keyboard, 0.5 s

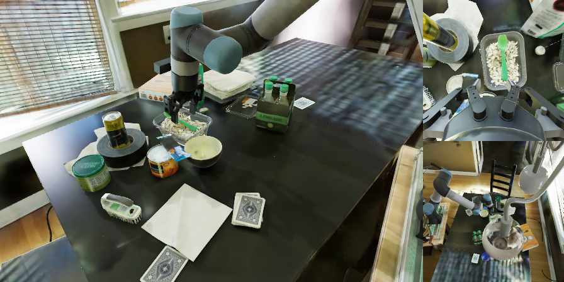R -103 401 672, -14 98 11, 68 1 73, 65. Camera 525, -3 60 80, 100 4 0

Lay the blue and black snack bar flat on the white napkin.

> x1
